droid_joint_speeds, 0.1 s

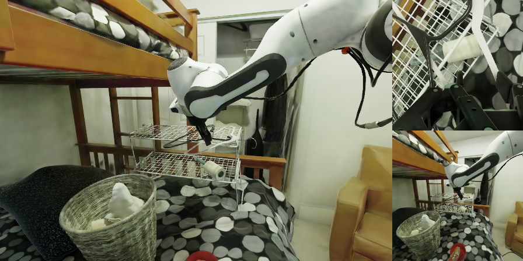R joints 17 19 5 -91 -41 113 -40, 691 118 385, 30 -50 -81, -90 12 -41, 46. Camera 57 534 590, 84 -49 -22, -50 -86 0

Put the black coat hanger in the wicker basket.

[0.07, 0.22, 0.00, 0.26, -0.17, 0.05, -0.23, 0.49]
